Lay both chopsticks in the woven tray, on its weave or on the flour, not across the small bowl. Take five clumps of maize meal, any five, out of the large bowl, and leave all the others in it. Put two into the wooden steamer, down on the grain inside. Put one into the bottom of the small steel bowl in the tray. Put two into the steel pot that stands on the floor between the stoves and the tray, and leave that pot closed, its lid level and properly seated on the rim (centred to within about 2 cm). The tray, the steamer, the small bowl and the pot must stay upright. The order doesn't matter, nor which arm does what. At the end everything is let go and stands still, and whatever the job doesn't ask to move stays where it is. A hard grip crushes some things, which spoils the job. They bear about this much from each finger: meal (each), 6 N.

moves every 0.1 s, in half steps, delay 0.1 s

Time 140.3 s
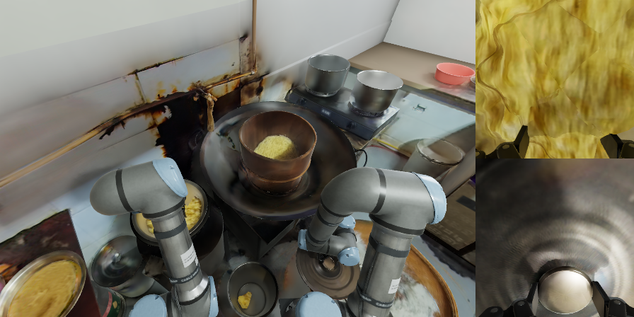C546 R602781344498598479600501492063 L416763409502600492478509597078

L502498518500510500500
L502496518500510500500
L502494518500510500500
L503494514500508500500
L501496512
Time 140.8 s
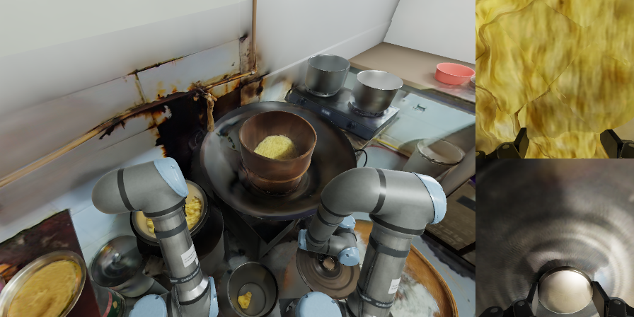C546 R602781344498598479600501492063 L417762411502600491483509598078

L501498508
L499502506
L500504504
L500506504
L500504504
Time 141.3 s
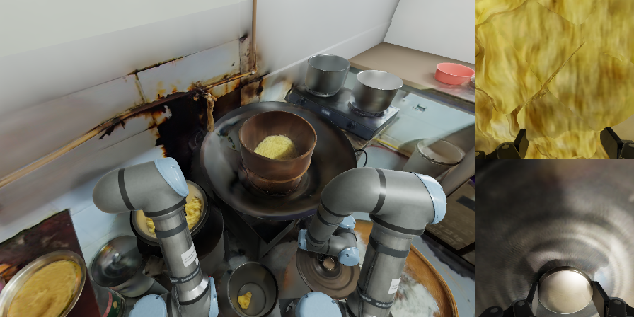C546 R602781344498598479600501492063 L417763412502600491484509598078

L500502504
L500500504
L500498504
L500498504
L500498504
L500498504
L500498504
L500500504
L500502504
L500504502
L500506500
L502504496
